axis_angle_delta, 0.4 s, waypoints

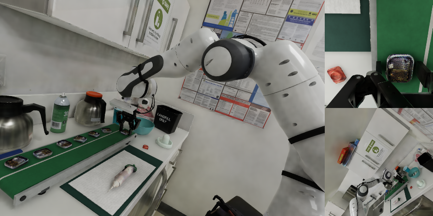R 701 80 60, -1 -5 -100, 90 44 -3, 55. Camera 35 532 432, 69 -69 -23, -63 -72 29

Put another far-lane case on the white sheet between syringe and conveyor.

position: 0.9 2.3 3.3; rotation: 0.19 0.03 0.98 15.1; gripper: 6.6
